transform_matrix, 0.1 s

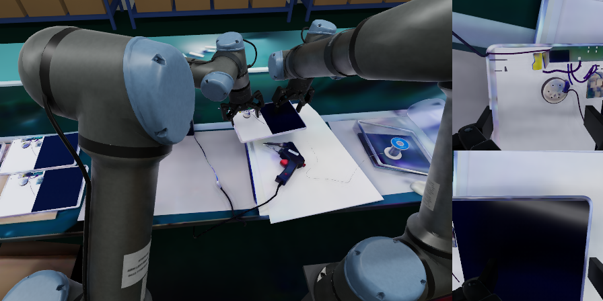R 604 -301 82, -5 20 -98, 19 -96 -20, 88. L 573 -141 81, 4 -19 -98, 19 -96 20, 88. Camera -120 -7 727, 65 -6 -75, -10 -100 0
right matrix: 0.980 0.193 -0.046 0.604 0.198 -0.960 0.198 -0.301 -0.006 -0.203 -0.979 0.082; gripper: 0.088
left matrix: 0.980 0.194 0.038 0.573 0.198 -0.961 -0.193 -0.141 -0.001 0.197 -0.980 0.081; gripper: 0.088

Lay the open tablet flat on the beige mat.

right matrix: 0.980 0.194 -0.044 0.592 0.199 -0.958 0.204 -0.287 -0.003 -0.209 -0.978 0.085
left matrix: 0.982 0.187 0.038 0.563 0.191 -0.961 -0.201 -0.133 -0.001 0.205 -0.979 0.084
